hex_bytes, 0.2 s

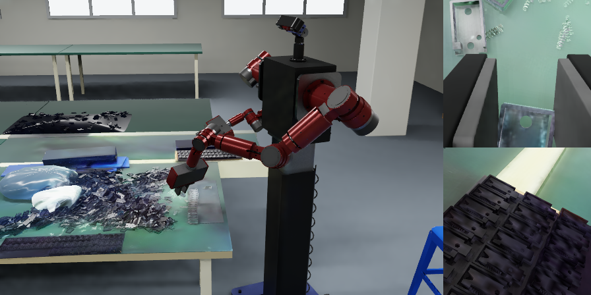R -97 761 2205, -85 41 -33, -46 -28 84, 78. L -164 796 1677, -31 87 39, 78 0 62, 19. Camera 855, 0 34 94, 100 0 0

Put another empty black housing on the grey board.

80080080080080080001781C80C772800800800CEE
